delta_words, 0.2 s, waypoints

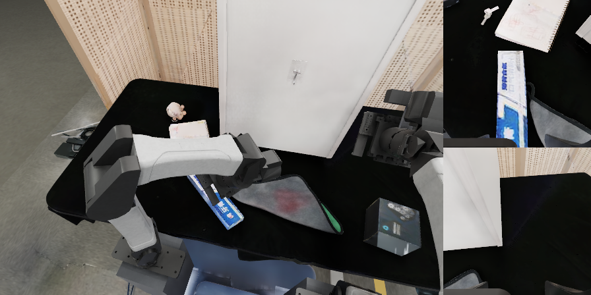R 370 482 359, 23 66 71, 95 -1 -30, 74. L -1 619 331, -32 82 47, 82 -1 58, 72. Camera 725, -1 78 62, 100 1 0

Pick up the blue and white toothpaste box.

L left 4 down 17 near 11 tipnear 1 ccw 2 tipleft 2
